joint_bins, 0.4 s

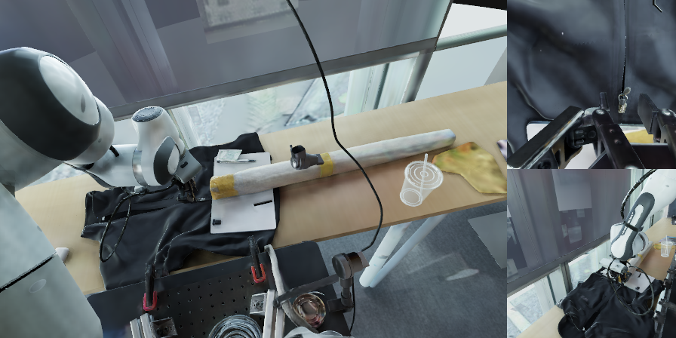R joints 22 46 -15 -113 25 155 84, 578 44 63, -1 -1 -100, 99 -12 -1, 35. Camera 44 -160 829, 61 0 -79, -16 -98 -12

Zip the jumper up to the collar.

126 133 130 131 128 131 128 101
